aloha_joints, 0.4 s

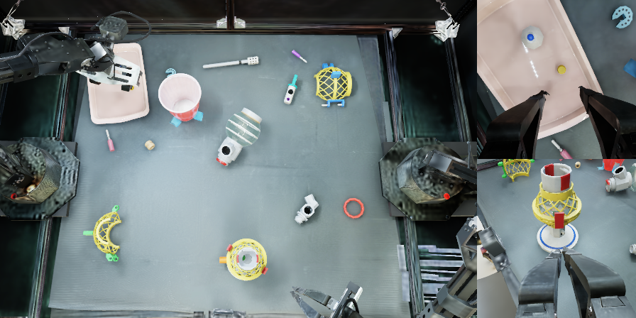R joints 66 26 17 -69 84 135, -258 -139 109, 52 78 -34, 83 -56 0, 0. L joints 44 -7 43 12 42 -41, 231 267 69, 24 -7 -97, -24 -97 1, 33. Camera -207 -15 934, 27 -1 -96, 0 -100 1
[0.763, -0.130, 0.748, 0.215, 0.729, -0.713, 0.55, 1.151, 0.447, 0.300, -1.205, 1.474, 2.354, 0.00]

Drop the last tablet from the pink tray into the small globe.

[0.768, -0.062, 0.763, 0.247, 0.643, -0.744, 0.56, 1.151, 0.447, 0.300, -1.205, 1.474, 2.354, 0.00]
